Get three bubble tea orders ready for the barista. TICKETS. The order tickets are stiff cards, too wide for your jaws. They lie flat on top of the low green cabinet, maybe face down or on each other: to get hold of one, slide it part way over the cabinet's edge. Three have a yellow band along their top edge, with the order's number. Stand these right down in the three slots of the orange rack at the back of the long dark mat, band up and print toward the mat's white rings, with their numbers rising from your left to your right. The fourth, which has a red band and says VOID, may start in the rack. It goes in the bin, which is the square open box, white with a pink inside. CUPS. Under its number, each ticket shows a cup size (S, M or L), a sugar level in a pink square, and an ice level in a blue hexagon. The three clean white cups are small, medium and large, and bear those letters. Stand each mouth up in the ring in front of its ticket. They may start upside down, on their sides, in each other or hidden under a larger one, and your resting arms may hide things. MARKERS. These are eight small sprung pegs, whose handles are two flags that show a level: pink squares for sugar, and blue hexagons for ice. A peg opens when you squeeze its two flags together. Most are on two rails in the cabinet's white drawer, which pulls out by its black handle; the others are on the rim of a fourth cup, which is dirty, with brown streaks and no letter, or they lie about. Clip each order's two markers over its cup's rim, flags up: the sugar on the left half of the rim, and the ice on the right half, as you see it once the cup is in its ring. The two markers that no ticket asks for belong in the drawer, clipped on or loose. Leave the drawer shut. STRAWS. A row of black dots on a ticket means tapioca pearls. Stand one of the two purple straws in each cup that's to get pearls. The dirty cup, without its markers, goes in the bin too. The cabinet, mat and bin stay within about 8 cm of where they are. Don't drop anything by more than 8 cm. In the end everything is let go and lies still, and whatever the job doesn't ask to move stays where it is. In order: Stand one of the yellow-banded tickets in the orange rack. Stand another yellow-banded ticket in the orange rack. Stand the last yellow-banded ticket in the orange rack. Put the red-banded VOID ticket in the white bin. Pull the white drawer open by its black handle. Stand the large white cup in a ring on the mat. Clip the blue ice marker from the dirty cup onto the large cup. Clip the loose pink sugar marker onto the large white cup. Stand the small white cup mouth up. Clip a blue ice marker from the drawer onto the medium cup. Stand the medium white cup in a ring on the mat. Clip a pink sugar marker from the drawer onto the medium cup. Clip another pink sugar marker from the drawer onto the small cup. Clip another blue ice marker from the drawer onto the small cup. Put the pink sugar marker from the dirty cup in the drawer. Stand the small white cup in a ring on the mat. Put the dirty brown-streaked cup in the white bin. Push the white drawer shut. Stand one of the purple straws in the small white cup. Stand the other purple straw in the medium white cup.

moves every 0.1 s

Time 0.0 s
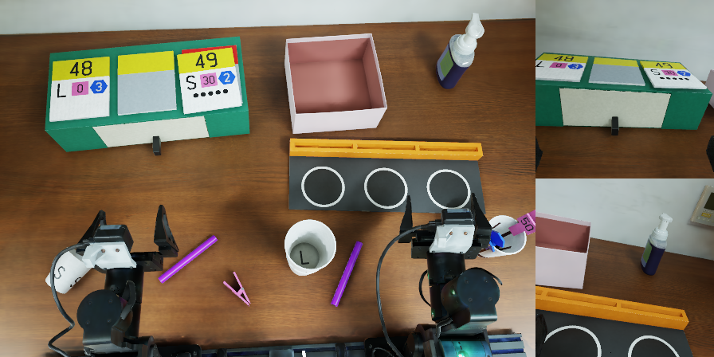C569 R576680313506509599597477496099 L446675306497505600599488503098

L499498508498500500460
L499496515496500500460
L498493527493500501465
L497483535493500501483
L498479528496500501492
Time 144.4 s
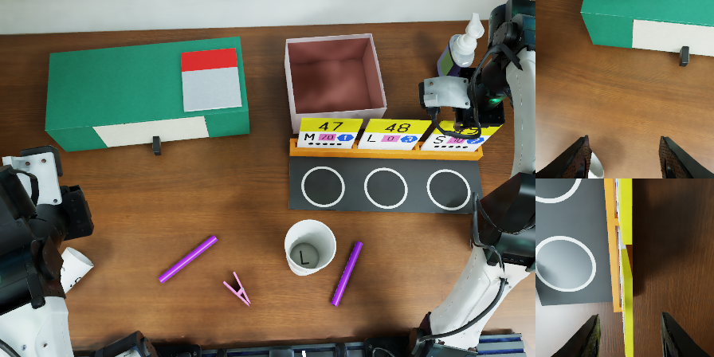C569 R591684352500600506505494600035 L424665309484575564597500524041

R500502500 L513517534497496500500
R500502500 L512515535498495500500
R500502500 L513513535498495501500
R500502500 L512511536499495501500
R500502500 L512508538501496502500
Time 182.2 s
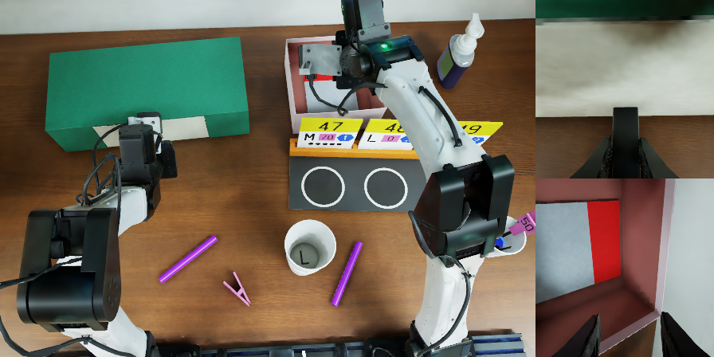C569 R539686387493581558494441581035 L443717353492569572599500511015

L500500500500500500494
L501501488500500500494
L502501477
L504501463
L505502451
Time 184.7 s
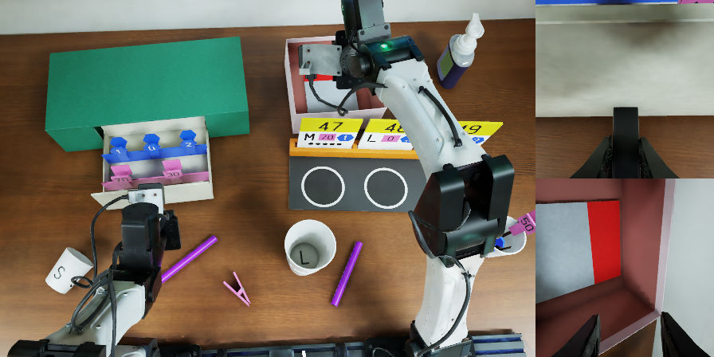C569 R539686387493581558494441581035 L447717317492569572599500511015

L500501493
L500501493
L500501493
L500501495
L500501497
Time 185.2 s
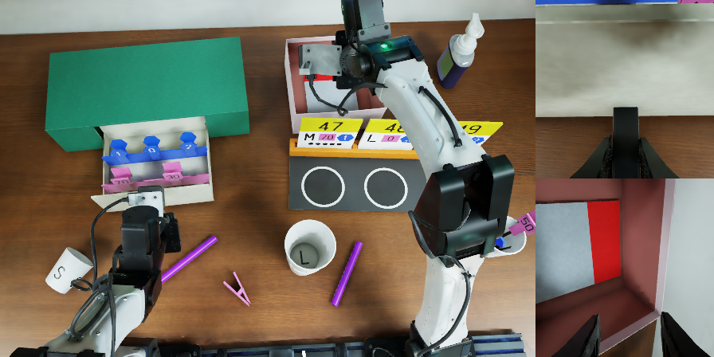C569 R539686387493581558494441581035 L447717316492569572599500511015

L500501498
hold
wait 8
L500501499499500500522
L500501499499500500522
L500501499499500500514
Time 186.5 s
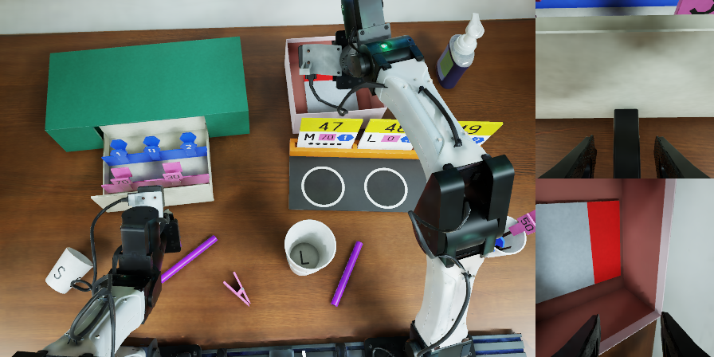C569 R539686387493581558494441581035 L447717316492568572599500511035

L500503498
L500503499
L500502499
L500491499
L500479499
L501455502505500500500
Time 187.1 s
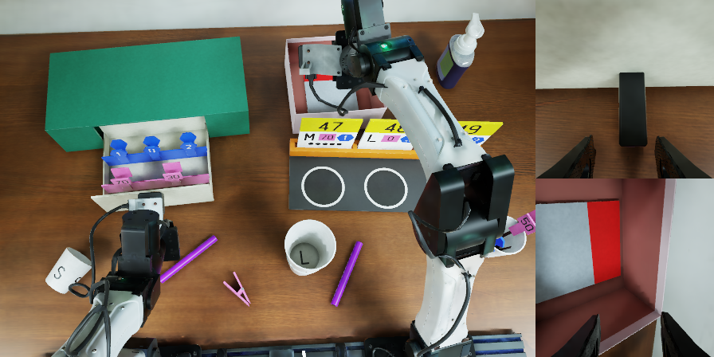C569 R539686387493581558494441581035 L447717311491574566599502511036

L501436508510500499500
L501428506512499499500
L501428502511499499500
L501448504509499499500
L500467508508499499500
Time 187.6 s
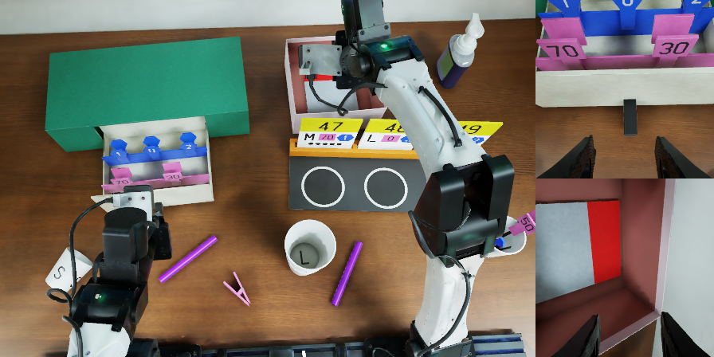C569 R539686387493581558494441581035 L447696309492568573599501510036

L500484508504499499500
L500489506
L500489506
L500488506503499500500
L500490505503499500500
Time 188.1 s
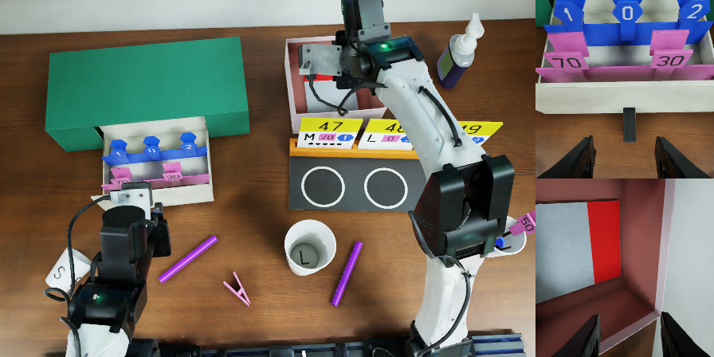C569 R539686387493581558494441581035 L447694310491567574599501511036

L500494503
L500496502
L500497502
hold
hold
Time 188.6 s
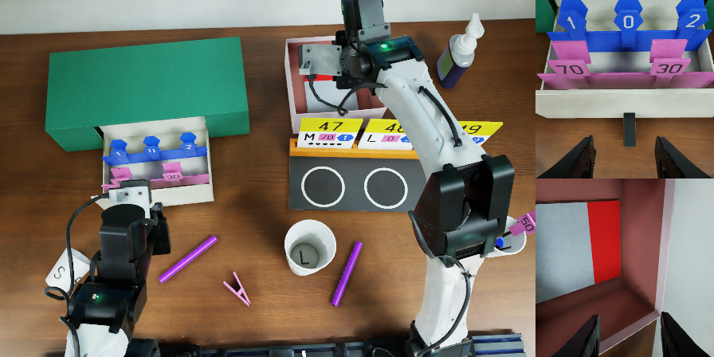C569 R539686387493581558494441581035 L447692311491566575599501511036

hold
R498491488497499500540
R496482475495499501540
R492469461493499503540
R488450454495499505525
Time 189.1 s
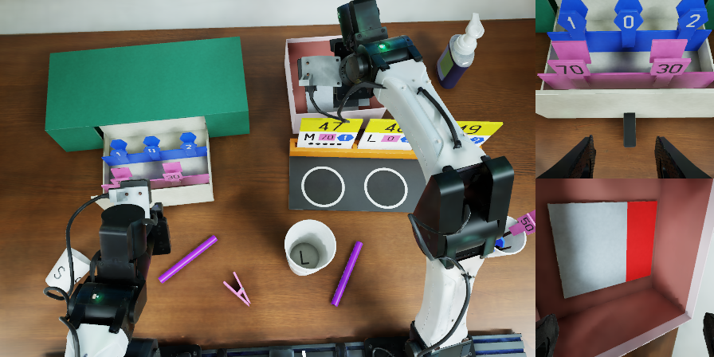C569 R539688378494589546492454588090 L447692311491566575599501511036

R488440455498500507513
R488438460501501508500
R490445466501501507500
R490452465500501507500
R490454465500501507500
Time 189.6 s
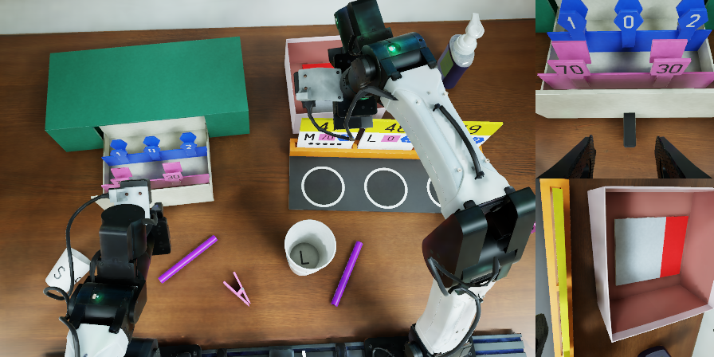C569 R535677360491593536492464593097 L447692311491566575599501511036

R490453464500501507500
R490454462500501507500
R489457462500501508500
R490460462500502508500
R490465459499502508500
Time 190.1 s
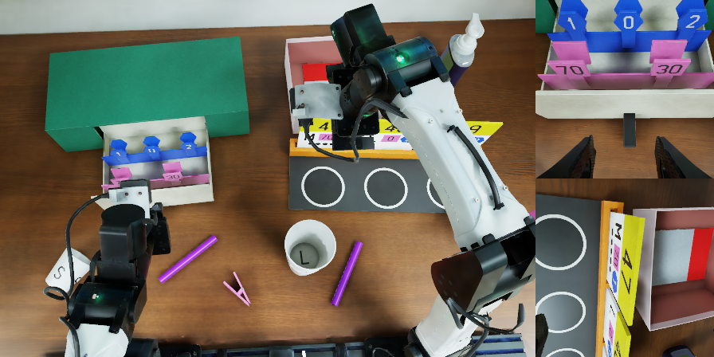C569 R532669345487595527493472596097 L447692311491566575599501511036

R491472456497502507500
R492479455496501507500
R492487453494501506500
R493492452493501506500
R493493453494501506500
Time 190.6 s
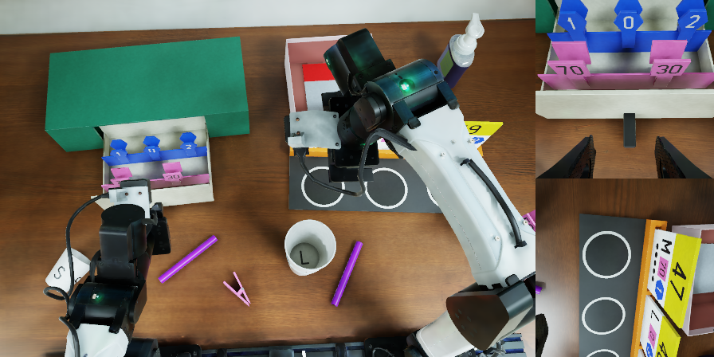C569 R528667328483597518494481598097 L447692311491566575599501511036

R493495453494502506500
R493498452493502506500
R493500453493502506500
R494503454493502506500
R494504455493502506500
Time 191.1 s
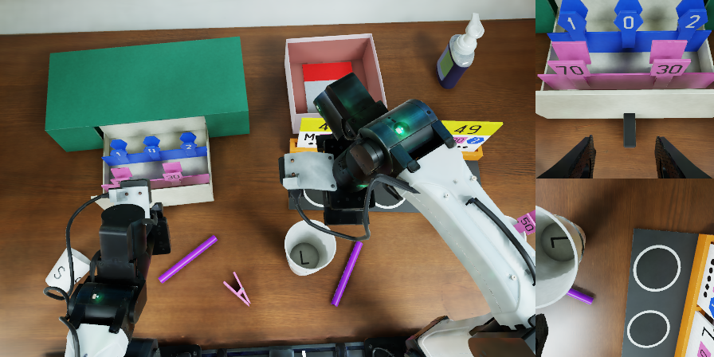C569 R526671310480598506494492599097 L447692311491566575599501511036

R494503459494502506500
R495499471496502505500
R495499476497502505500
R496500478498502505500
R496500478498502505500
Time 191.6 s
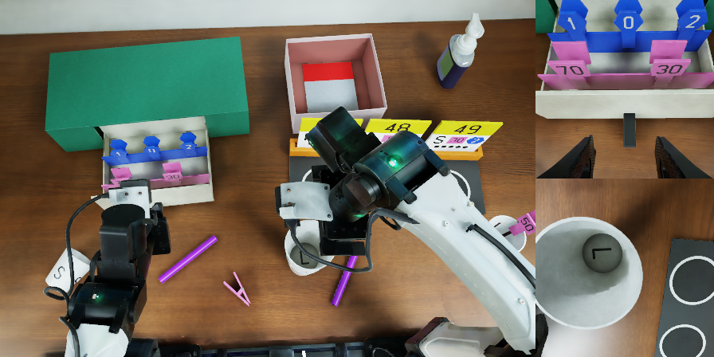C569 R524675299478597499494499600097 L447692311491566575599501511036

R497497481498502504500
R497496484499502504500
R498496486499501504500
R499496487500501504500
R498495488500501504500
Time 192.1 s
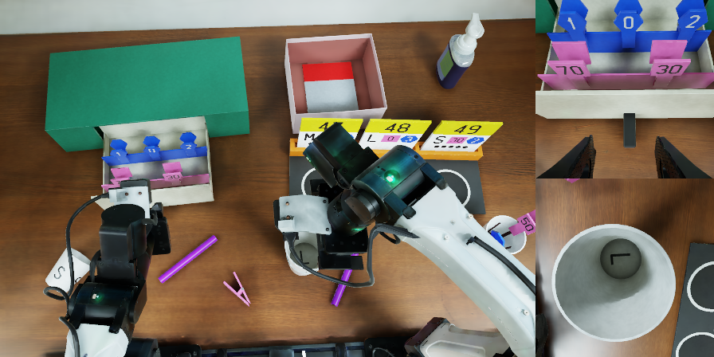C569 R523677294476597496494503600097 L447692311491566575599501511036

R498496488500501504500
R498496489500501504500
R499494492500501503500
R499493494501501503500
R499492496501501503500
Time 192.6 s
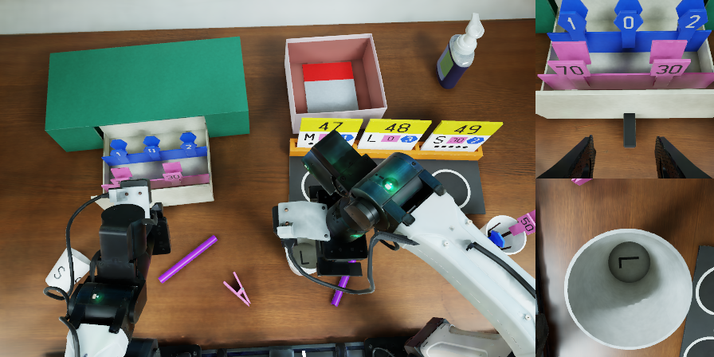C569 R522678292476597495495504600097 L447692311491566575599501511036

R500492496501501503500
R500492496501501503500
R500492496501501503500
R500493497501500503500
R500496498
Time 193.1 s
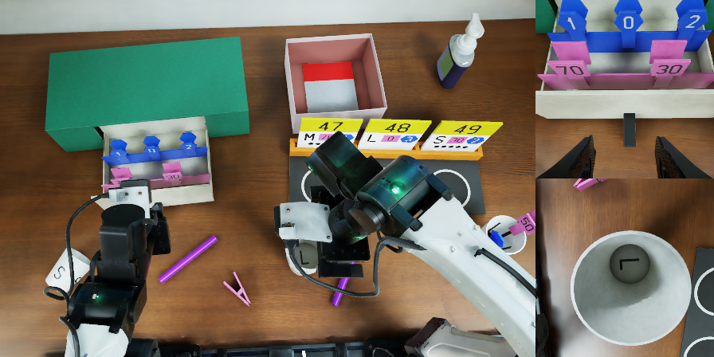C569 R522676291473596496495503600097 L447692311491566575599501511036

R500499499
hold
hold
R499507500
R497515501
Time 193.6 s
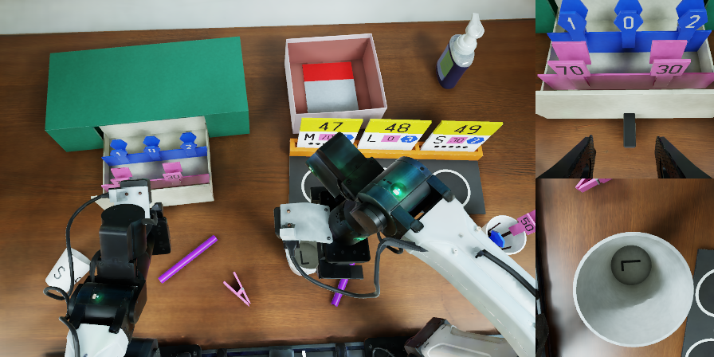C569 R522677291473596496495503600097 L447692311491566575599501511036

R495520501
R494520500
R495518500
R497512500
R498511500
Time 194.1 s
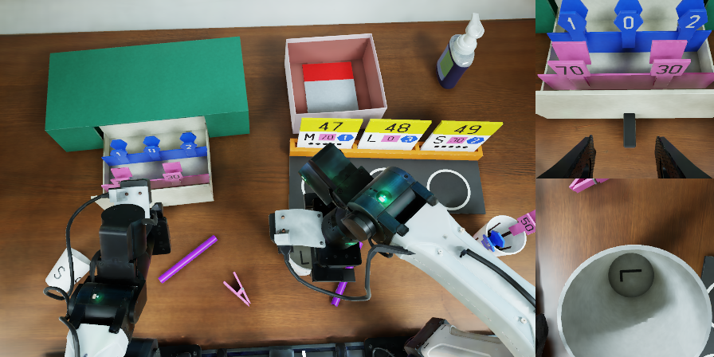C569 R520684291472596496494503600097 L447692311491566575599501511036

R497511501
R497512501
R497511501
R497512501
R497512501
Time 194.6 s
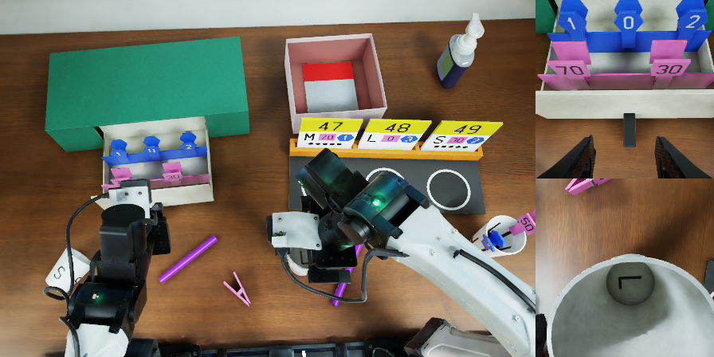C569 R519687291472596496494502600097 L447692311491566575599501511036

R498510501
R499507501
R499506502
R499506502
R500506501
R500506502
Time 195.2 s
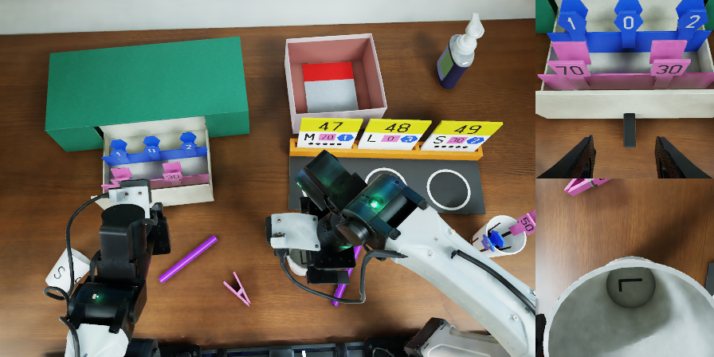C569 R519688291472596496494502600097 L447692311491566575599501511036

R500506501
R500504501
R500502501
hold
hold
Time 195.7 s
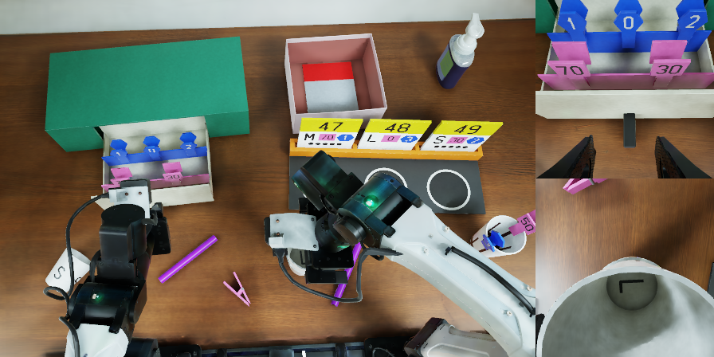C569 R519689291473596495495503600097 L447692311491566575599501511036

R501500501501501500495
R500500501501500500495
R501500500501500500490
R501499500500500500490
R501499500500500500490
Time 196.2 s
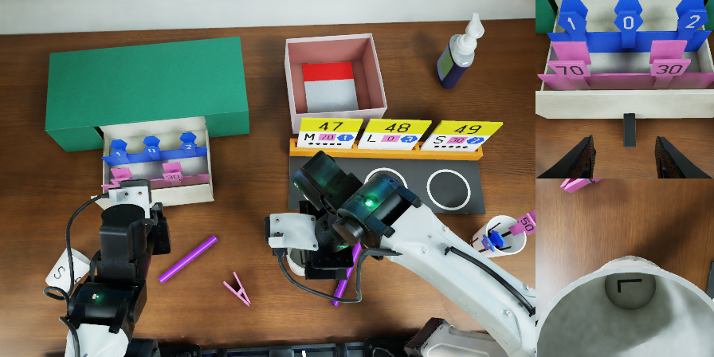C569 R519689291473596496495503600086 L447692311491566575599501511036

R500499500500500500490
R500499500500500500495
R500499500500500500495
R500496500500500500495
R500493500500500500505
R500488500
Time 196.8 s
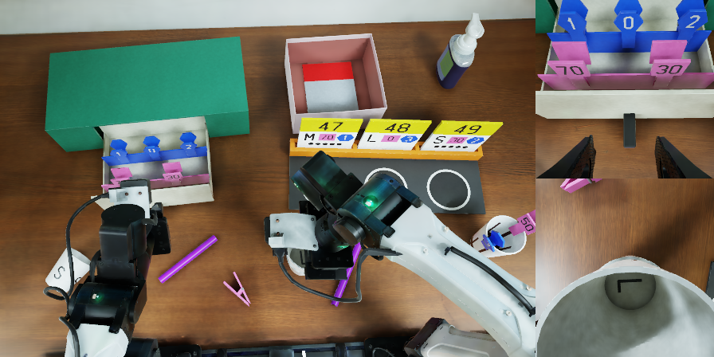C569 R519689291473596496495503600086 L447692311491566575599501511036

R499484502
R496480504
R494477506503500503500
R493476506503500503500
R494476506503500503500
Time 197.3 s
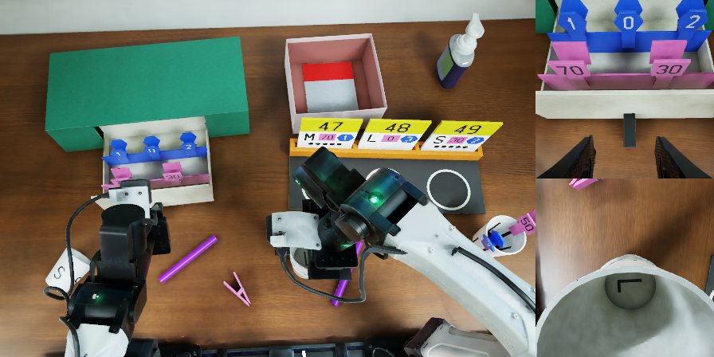C569 R520685290475597495495504600086 L447692311491566575599501511036

R494477505503500503500
R494478505502500503500
R495478505502500502500
R494478505502500502500
R494483505502500502500
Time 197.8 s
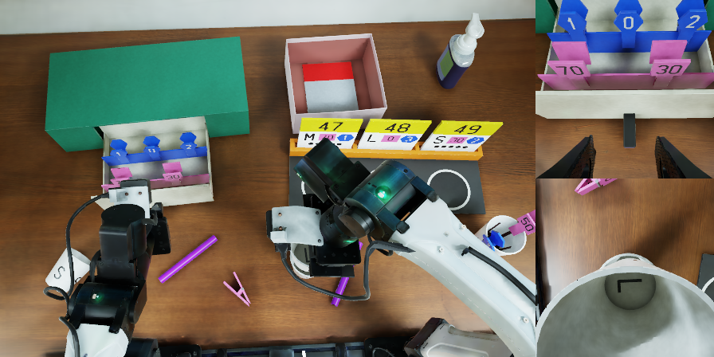C569 R520679291474597495495503600086 L447692311491566575599501511036

R494488504502500502500
R495491504
R496492503
R496491504
R496491504
R496493503
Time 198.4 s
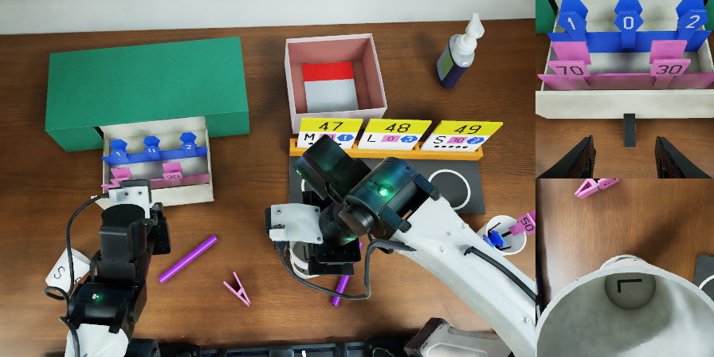C569 R519677291474596496495503600086 L447692311491566575599501511036

R498497501
hold
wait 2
R511496510
R522492519501500500500
R519492519
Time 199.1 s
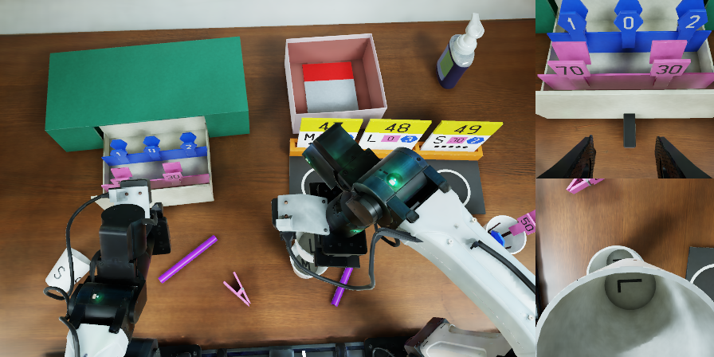C569 R523675295474597498498502600086 L447692311491566575599501511036

R521494521503497502500
R525497523502496501500
R531497527502496501500
R520498519502495502500
R520500518502494502500
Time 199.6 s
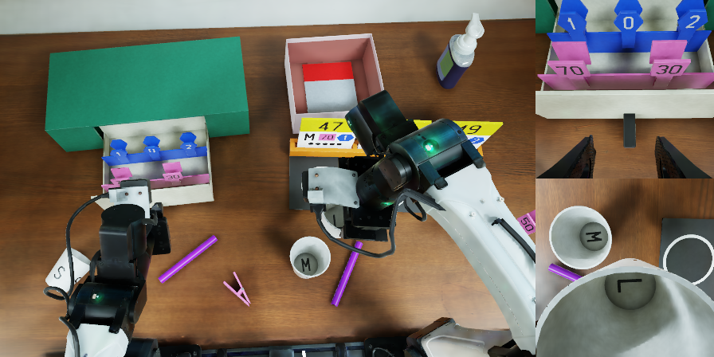C569 R533673304475597500499499600086 L447692311491566575599501511036

R523502520502495502500
R529504526502496502500
R530509527502495501500
R529513526502494502500
R529515525502494502500
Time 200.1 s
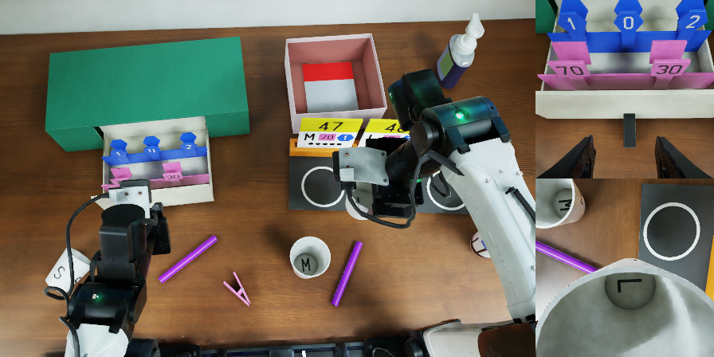C569 R546677314475597501499499600086 L447692311491566575599501511036

R527518526503495502500
R526522525503495502500
R526525523503495502500
R518520512501495502500
R517525508498495502500
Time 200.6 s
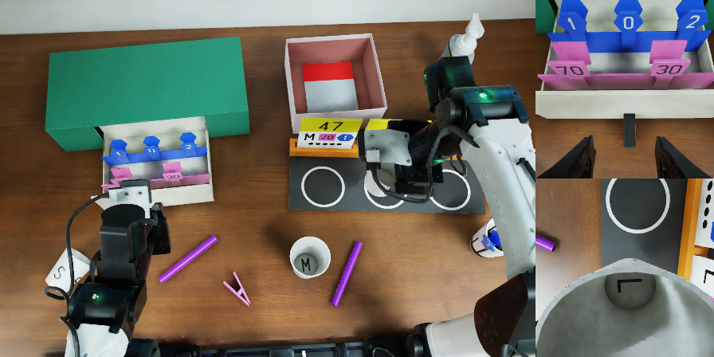C569 R556683326475597506498493600086 L447692311491566575599501511036

R517529508498496502500
R520533510497497502500
R517533505495497502500
R512529502495497502500
R509526500496497502500
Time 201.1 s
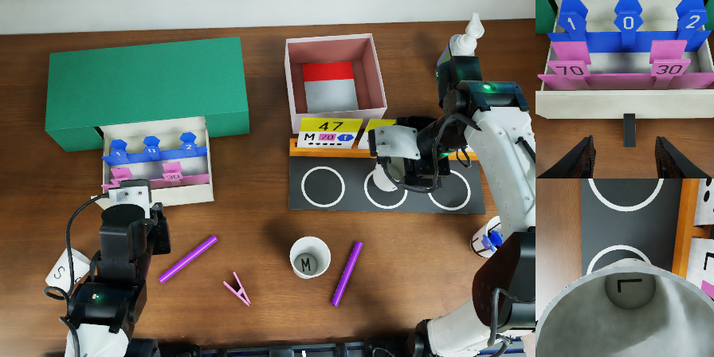C569 R563691332475597504497495600086 L447692311491566575599501511036

R506521497496498502500
R504520494496498502500
R503520493495498502500
R502521493494499503500
R502520493494499503500
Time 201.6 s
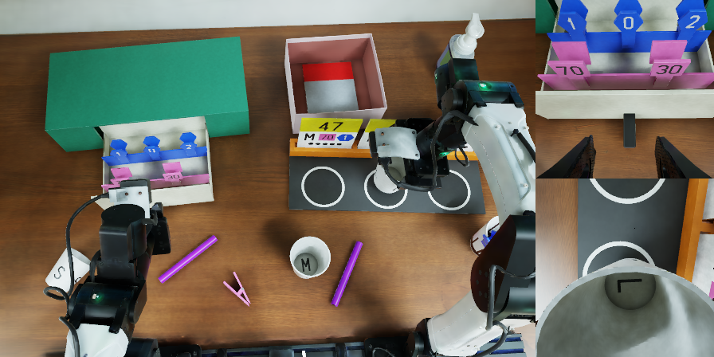C569 R564696333475597501495498600086 L447692311491566575599501511036

R501519492494499503500
R501517492495499502500
R501516492495499502500
R501514492496499502500
R501512493497499502500
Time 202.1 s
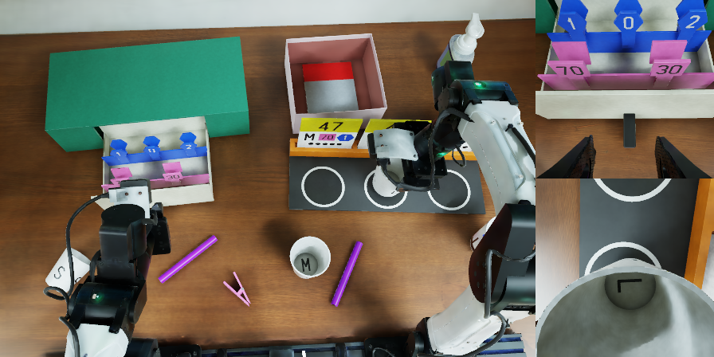C569 R564699332475597498495501600086 L447692311491566575599501511036

R501510493497500502500
R501510492497500502500
R501510492497500502500
R501510492497500502500
R501508494498499502500
R500505496
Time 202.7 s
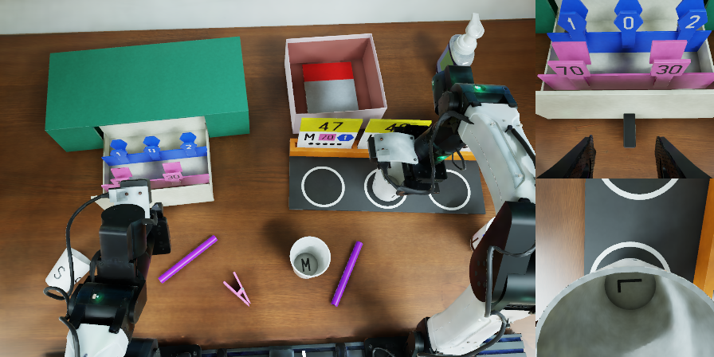C569 R565701331474596496495503600086 L447692311491566575599501511036

R499502498
R499502498
R499502499
R499502498
R499502498
R499502498
R499501498
R499502498
R499502498
R499502498
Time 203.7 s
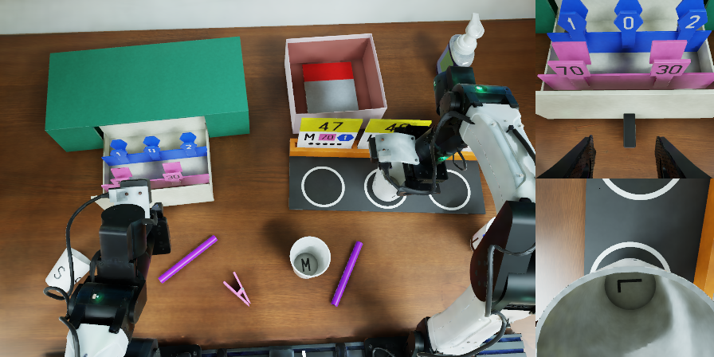C569 R565701331473596496495503600086 L447692311491566575599501511036

R499502498499500500514
R499502498499500500513
R499500499499500500508
R500498502
R500498502
R500498503
R501491504503501499500
R503485504506501499500
R504476505509502499500
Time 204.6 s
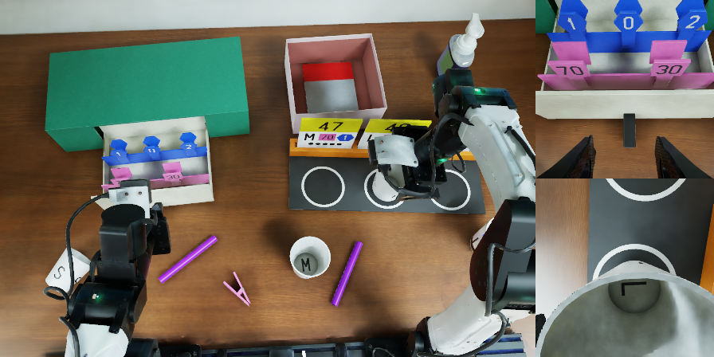C569 R564702330473596495495504600097 L447692311491566575599501511036

R505467504511502499500
R506455504512502499500
R507447505512503499500
R507457506510502499500
R506470507509502499500
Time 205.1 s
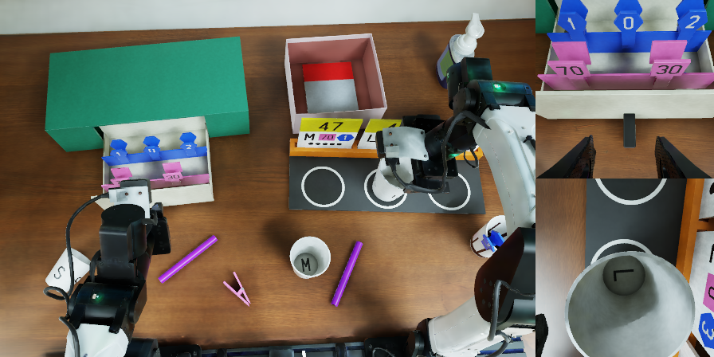C569 R565691331473596504496495600097 L447692311491566575599501511036

R504481504506502499500
R504485502505502499500
R504485502505502499500
R504485502505502499500
R504486502504501499500
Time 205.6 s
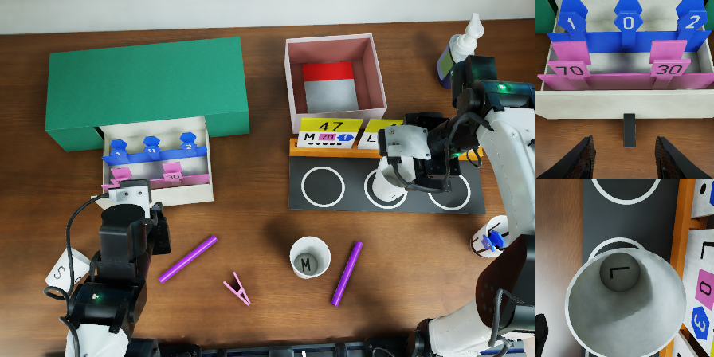C569 R566688331473596506496492600097 L447692311491566575599501511036

R503490502503501499500
R502495502
hold
hold
hold
R507500494502506500495
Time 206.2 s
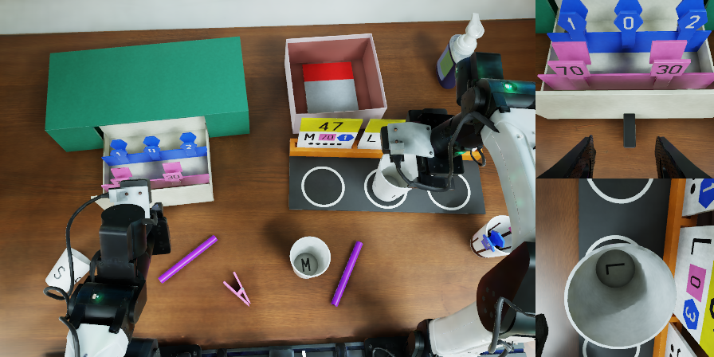C569 R566686332474596509497490599097 L447692311491566575599501511036

R512501488503511499495
R518502477504518499490
R520507471503522500490
R523510468502525500490
R523511468501525500490
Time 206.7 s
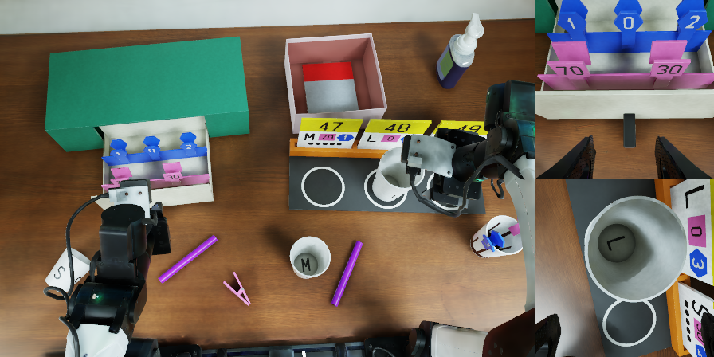C569 R575683324480594526521479595080 L447692311491566575599501511036

R522512469501526500490
R522513469502526501490
R523513469502526501490
R523513469502526501490
R523513470502525501490
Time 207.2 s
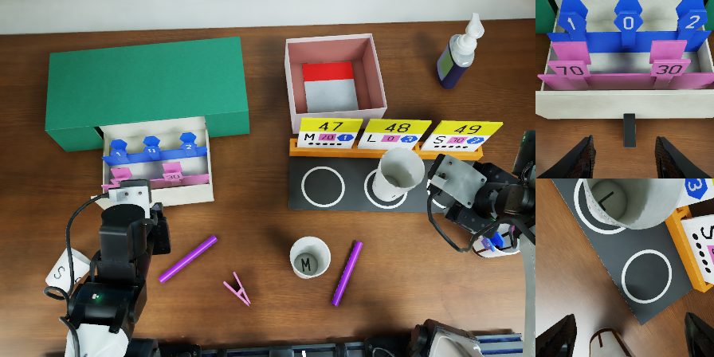C569 R585683312492591540551469580061 L447692311491566575599501511036

R523514470502525501490
R523514471502525501490
R522514471502525501490
R521515473502524502490
R518515477502521502492
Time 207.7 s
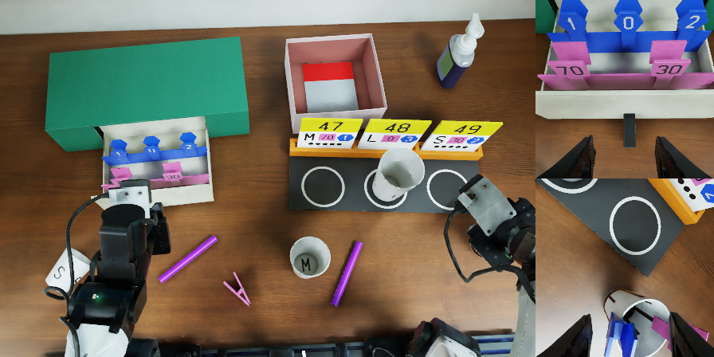C569 R596682301508587549574462555043 L447692311491566575599501511036

R514515481501517502495
R507515487499511503500
R506515489498509503500
R506516490498508503500
R506516490498508503500
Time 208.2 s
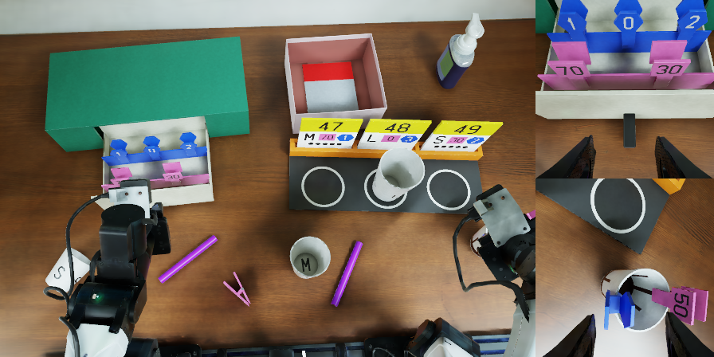C569 R600682297516585550582460541040 L447692311491566575599501511036

R505515491499507502500
R504515491499506502500
R504515491498506503500
R504515492498506503500
R502516494498504503500
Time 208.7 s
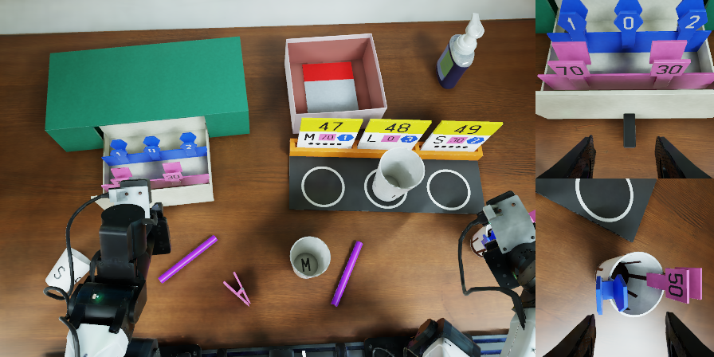C569 R603682294521584551585458533040 L447692311491566575599501511036

R500516496497502503500
R499515498497501503500
R498515498497501503500
R498515498497501503500
R498515498497500503500
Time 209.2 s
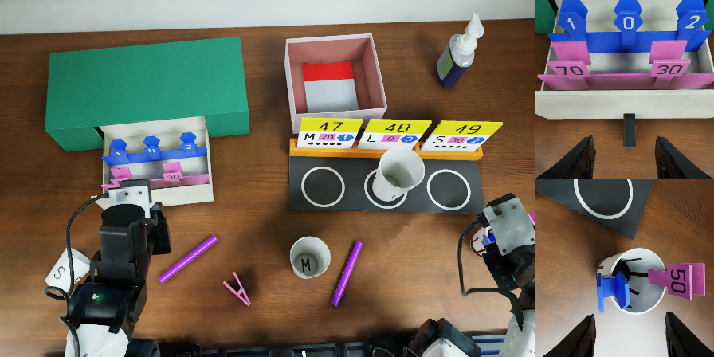C569 R603683293521584550585459532040 L447692311491566575599501511036

R499512499497500503500
R499507500
R500504500
R500503500
hold
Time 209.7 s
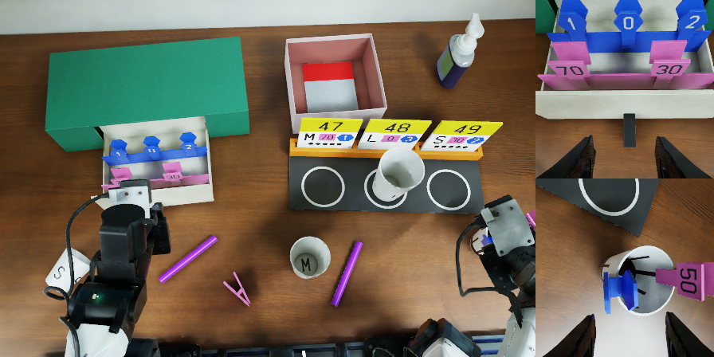C569 R603685293520585549586461532040 L447692311491566575599501511036

hold
hold
hold
R500502501
R500504502498499501500
R500507503496499503500
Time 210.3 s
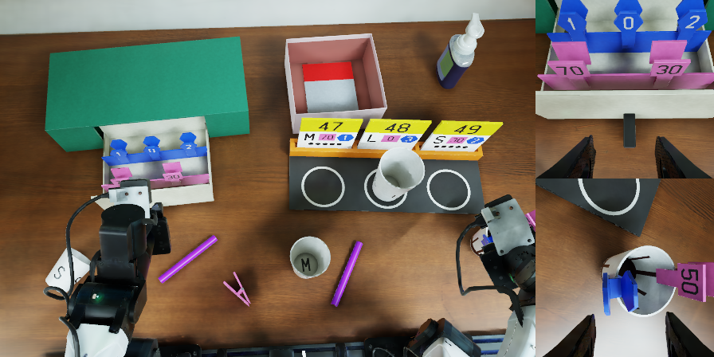C569 R603686293520586548587462533040 L447692311491566575599501511036

R500509504495499504500
R500509505495498505500
R501508506495498505500
R501507508495498505500
R501505509496497504500
